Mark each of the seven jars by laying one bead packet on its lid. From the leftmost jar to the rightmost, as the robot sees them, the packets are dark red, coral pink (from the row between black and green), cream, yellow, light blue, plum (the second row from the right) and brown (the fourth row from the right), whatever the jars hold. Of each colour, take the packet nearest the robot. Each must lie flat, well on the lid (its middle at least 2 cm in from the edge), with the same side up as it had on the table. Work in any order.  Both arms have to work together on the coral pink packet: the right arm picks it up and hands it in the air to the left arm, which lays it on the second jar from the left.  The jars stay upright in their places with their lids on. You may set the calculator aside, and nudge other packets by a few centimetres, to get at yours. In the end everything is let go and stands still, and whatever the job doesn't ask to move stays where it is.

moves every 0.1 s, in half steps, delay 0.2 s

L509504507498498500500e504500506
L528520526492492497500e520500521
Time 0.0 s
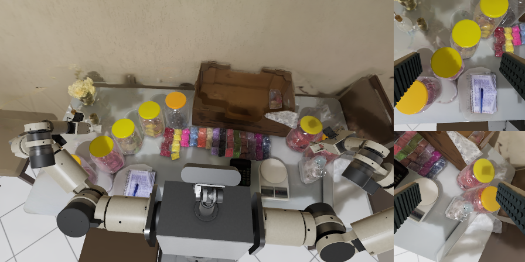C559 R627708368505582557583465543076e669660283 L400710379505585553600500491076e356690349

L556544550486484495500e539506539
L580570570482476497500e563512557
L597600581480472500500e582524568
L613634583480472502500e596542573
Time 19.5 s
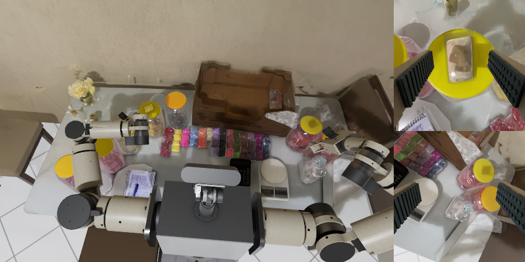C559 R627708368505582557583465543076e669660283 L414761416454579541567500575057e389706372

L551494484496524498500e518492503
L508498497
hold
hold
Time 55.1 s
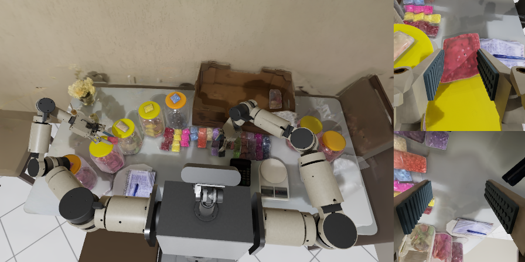C559 R534776394467594492523500403057e597683352 L398762393570570492494495400034e346733344

L473498494504496498490e491502483
L496500498
hold
hold
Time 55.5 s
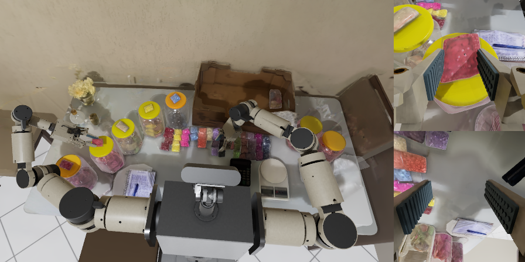C559 R534776394467594492523500403057e597683352 L385761390573568500500500400034e340733335

hold
L500510500
L500518500
L500520500
L500518500
L500512498
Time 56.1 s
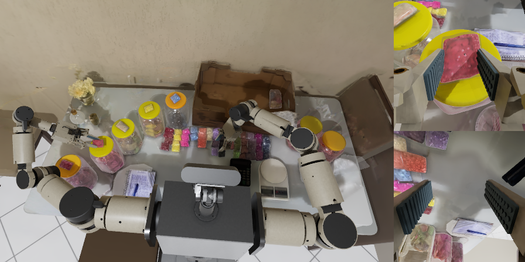C559 R534776394467594492523500403057e597683352 L385764390573568500500500400034e340734334

L500508500
L500508500
L500504500500498500516
L500500500498498500516
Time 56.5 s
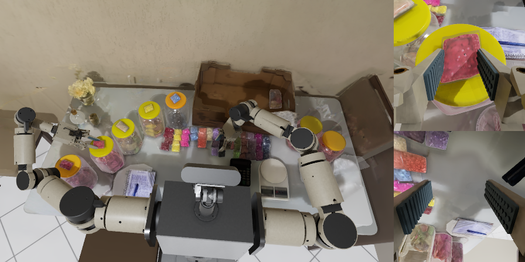C559 R534776394467594492523500403057e597683352 L385767390573568500500500400034e340735333

L500500500498500500514
hold
hold
hold
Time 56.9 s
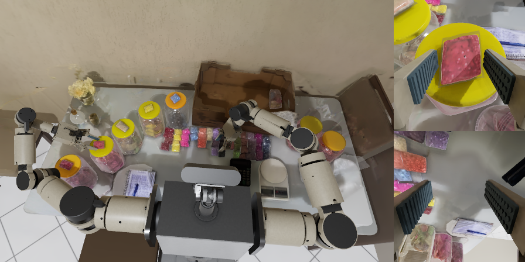C559 R534776394467594492523500403057e597683352 L385767390573568500500499400049e340735333

hold
L500490500500500500509
L500480500500500500509
L500478500500500500506
L500478500
L500476500
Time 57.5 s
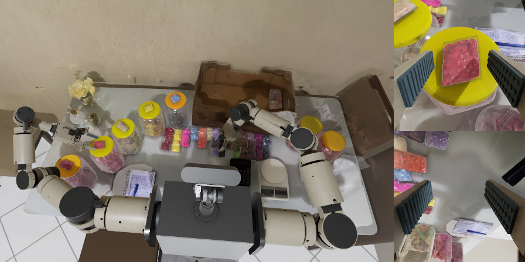C559 R534776394467594492523500403057e597683352 L385764390573568500500500400057e340734334

L500476502
L500488502
hold
hold
